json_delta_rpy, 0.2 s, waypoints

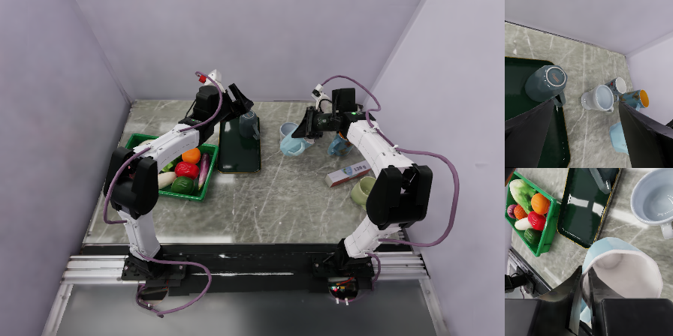R 410 -166 209, 48 65 -59, 31 -75 -58, 9. L 513 28 238, 84 -46 -28, -21 -75 63, 88. Camera -124 9 863, 51 -3 -86, -2 -100 2

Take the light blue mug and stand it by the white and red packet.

{"right": {"position": {"x": -10.7, "y": -25.9, "z": -17.6}, "rotation": {"roll": -12.6, "pitch": -0.4, "yaw": 7.5}, "grip": 0.00}, "left": {"position": {"x": 11.5, "y": -6.0, "z": -51.1}, "rotation": {"roll": 16.4, "pitch": 3.5, "yaw": -1.4}}}
